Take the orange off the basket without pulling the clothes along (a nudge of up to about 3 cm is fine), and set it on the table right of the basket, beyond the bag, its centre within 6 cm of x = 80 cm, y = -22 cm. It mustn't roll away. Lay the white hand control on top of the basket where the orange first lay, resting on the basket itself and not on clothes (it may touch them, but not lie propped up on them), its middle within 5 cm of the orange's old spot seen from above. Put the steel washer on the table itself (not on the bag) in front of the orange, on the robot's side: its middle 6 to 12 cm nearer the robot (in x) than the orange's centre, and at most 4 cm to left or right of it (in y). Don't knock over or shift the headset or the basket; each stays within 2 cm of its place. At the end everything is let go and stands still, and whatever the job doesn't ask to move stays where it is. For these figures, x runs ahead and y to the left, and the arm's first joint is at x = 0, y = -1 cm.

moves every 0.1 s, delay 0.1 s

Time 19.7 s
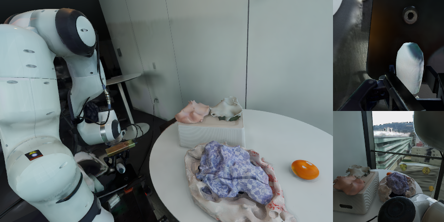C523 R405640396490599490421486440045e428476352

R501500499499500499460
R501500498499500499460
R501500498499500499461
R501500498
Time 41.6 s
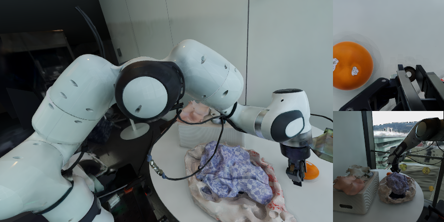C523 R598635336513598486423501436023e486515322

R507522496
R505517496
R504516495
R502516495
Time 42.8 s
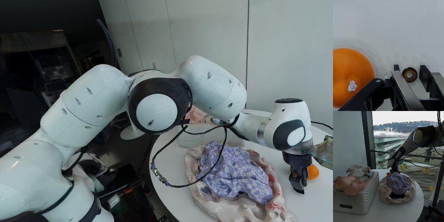C523 R601642335514598484425500434035e488523323

R497499500
R497499500
R497499500
R497499500
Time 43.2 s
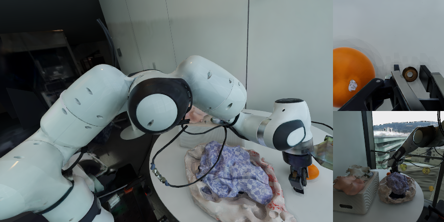C523 R601642335514598484425500434035e488523323

R497499499
R497499499
R497499499
R497499499
R497498499
R498498499
R499498500
hold
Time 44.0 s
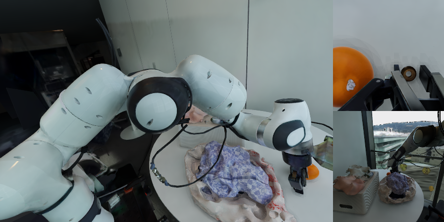C523 R600642335513598484425500434035e488523323

hold
hold
hold
R500485501
R501469501
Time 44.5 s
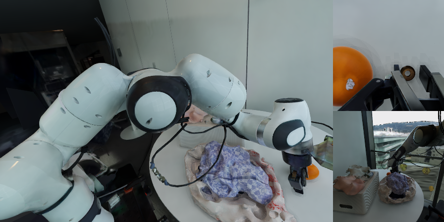C523 R600641335513598484425499434035e488521323

R500452501
R498441500
R494437499
R491436499499501503500
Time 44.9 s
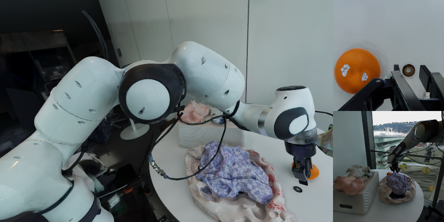C523 R602629335516598485425502434035e486515323

R490444499499501503500
R490452499499501503500
R491471499500500503500
R493486498500500503500
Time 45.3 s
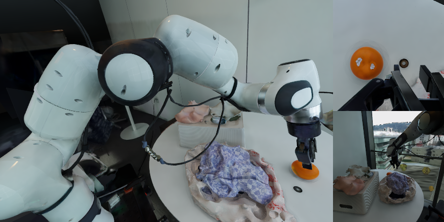C523 R602611335516598485425502434035e481506322

R494498498
R495503498
R496503499
R497501499
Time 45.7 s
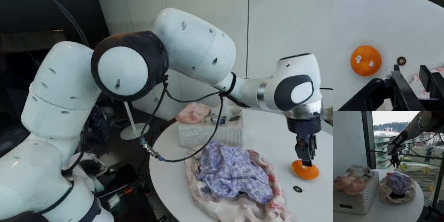C523 R601609335515598485425501434035e480504322

hold
hold
R502499500
R503498500
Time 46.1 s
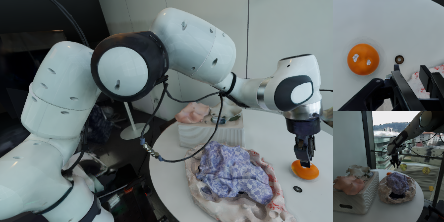C523 R599610335513598485425500434035e480504322

R503498500
R503499500
R502500500
R502501500
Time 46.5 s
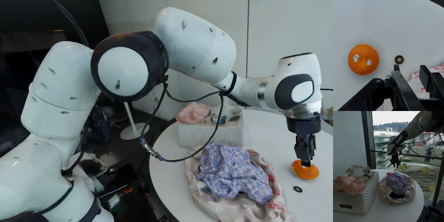C523 R600609335513598485425500434035e480504322

R501502500
R501502500
R501502500
R501502500
R501502500
R501502500
R501502500
R501501500
R502501500
hold
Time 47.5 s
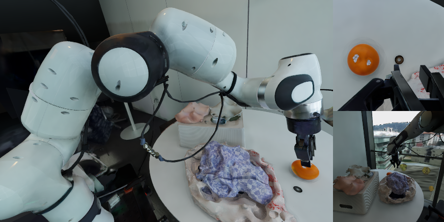C523 R600609335513598485425500434035e480504322

hold
hold
hold
hold
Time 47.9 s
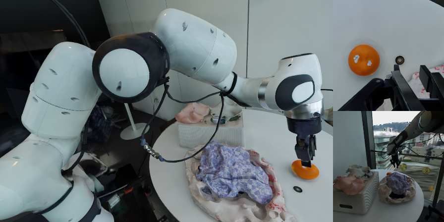C523 R600609335513598485425500434035e481505322

hold
hold
hold
hold
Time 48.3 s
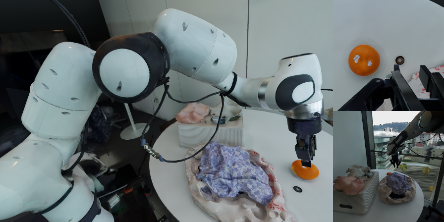C523 R600609335513598485425500434035e481505322

hold
hold
hold
hold
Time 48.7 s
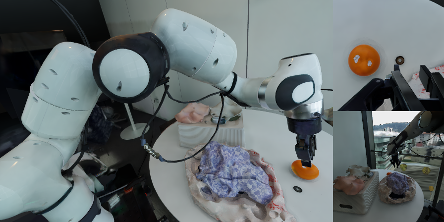C523 R600609335513598485425500434035e481505322

hold
hold
hold
hold
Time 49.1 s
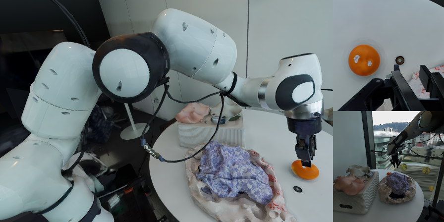C523 R600609335513598485425500434035e481505322

done
